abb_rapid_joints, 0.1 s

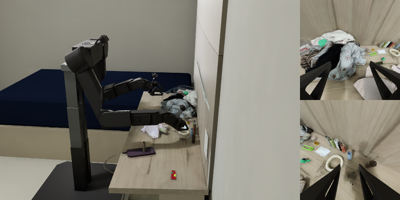R joints -30 15 14 -65 -21 24 37, 602 -169 77, 70 41 -58, 50 -87 -1, 45. L joints -2 -6 2 113 6 0 -43, 438 237 157, 93 0 -38, 1 -100 0, 99. Camera 561 -1765 824, -10 93 -34, 99 10 0
T_ROB_R: MoveAbsJ [-30.0,15.3,14.4,-65.0,-21.4,24.0,37.5], vmax, fine, tool0;
T_ROB_R: g_MoveTo 44.6;
T_ROB_L: MoveAbsJ [-2.4,-5.7,2.4,113.3,6.3,0.4,-42.9], vmax, fine, tool0;
T_ROB_L: g_MoveTo 99.4;

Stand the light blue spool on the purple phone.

T_ROB_R: MoveAbsJ [-30.2,15.4,14.5,-64.3,-21.2,24.0,37.3], vmax, fine, tool0;
T_ROB_R: g_MoveTo 45.4;
T_ROB_L: MoveAbsJ [-2.4,-6.0,2.7,113.1,6.6,0.3,-42.7], vmax, fine, tool0;
